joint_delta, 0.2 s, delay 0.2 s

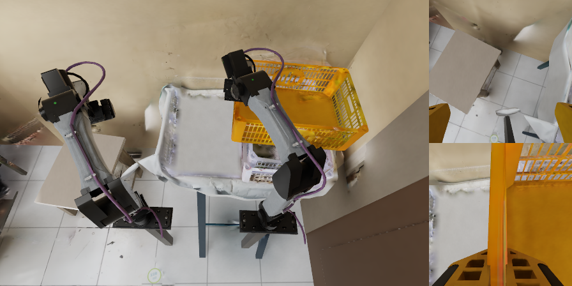R joints 26 91 97 -60 17 25, 379 -97 286, 63 -2 -77, -7 -100 -3, 6. L joints 32 72 84 -69 5 9, 257 376 287, 51 21 -83, 37 -93 -1, 93. Camera -192 -23 933, 49 0 -87, 3 -100 2

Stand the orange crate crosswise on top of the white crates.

R500499497496496502526 L500500500500500500501
